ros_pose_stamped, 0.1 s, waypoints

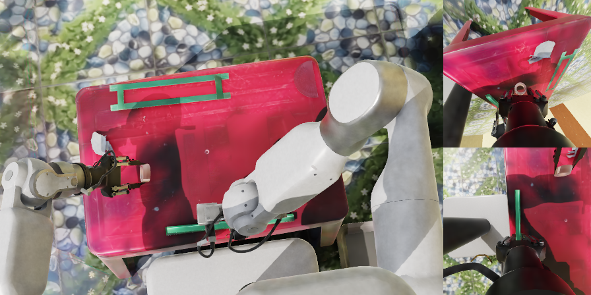R 255 -13 11, 0 6 -100, 100 -3 0, 18. L 398 181 44, 12 -67 -73, 95 -13 27, 40. Camera 120 35 1357, 23 -3 -97, -14 -99 0
right_pose: {position: {x: 0.2547, y: -0.0128, z: 0.0113}, orientation: {x: -0.718, y: -0.695, z: -0.022, w: 0.021}}
right_gripper: {position: 0.0176}
left_pose: {position: {x: 0.3977, y: 0.1813, z: 0.0436}, orientation: {x: 0.732, y: 0.576, z: -0.171, w: 0.322}}
left_gripper: {position: 0.0400}

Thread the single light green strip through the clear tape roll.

right_pose: {position: {x: 0.2590, y: -0.0178, z: 0.0289}, orientation: {x: -0.715, y: -0.698, z: -0.020, w: 0.019}}
right_gripper: {position: 0.0084}
left_pose: {position: {x: 0.3731, y: 0.1803, z: 0.0398}, orientation: {x: 0.682, y: 0.611, z: -0.206, w: 0.345}}
left_gripper: {position: 0.0304}
